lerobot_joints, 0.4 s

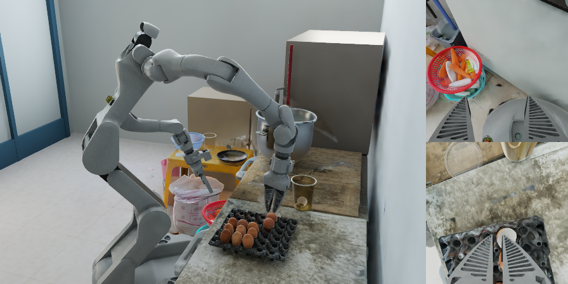R joints 65 -67 -155 -87 64 -42 38, 399 -474 79, -8 9 -99, 61 -78 -13, 17. L joints 81 0 2 -115 -3 60 2, 332 204 -129, 41 -4 -91, -1 -100 4, 119. Base. Camera -256 -1814 904, 27 90 -34, 96 -29 0
{"right_j1.pos": 64.9, "right_j2.pos": -66.8, "right_j3.pos": -154.5, "right_j4.pos": -86.8, "right_j5.pos": 63.9, "right_j6.pos": -42.4, "right_j7.pos": 37.7, "right_grip.pos": 14, "left_j1.pos": 80.8, "left_j2.pos": 0.4, "left_j3.pos": 1.7, "left_j4.pos": -114.9, "left_j5.pos": -2.9, "left_j6.pos": 59.7, "left_j7.pos": 1.5, "left_grip.pos": 99, "forward.pos": 0.0, "left.pos": 0.0, "turn_left.pos": 0.0}

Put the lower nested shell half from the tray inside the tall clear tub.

{"right_j1.pos": 64.1, "right_j2.pos": -66.7, "right_j3.pos": -154.3, "right_j4.pos": -86.4, "right_j5.pos": 64.2, "right_j6.pos": -42.0, "right_j7.pos": 37.4, "right_grip.pos": 15, "left_j1.pos": 80.8, "left_j2.pos": 0.4, "left_j3.pos": 1.7, "left_j4.pos": -114.9, "left_j5.pos": -2.9, "left_j6.pos": 59.7, "left_j7.pos": 1.5, "left_grip.pos": 99, "forward.pos": 0.0, "left.pos": 0.0, "turn_left.pos": 0.0}
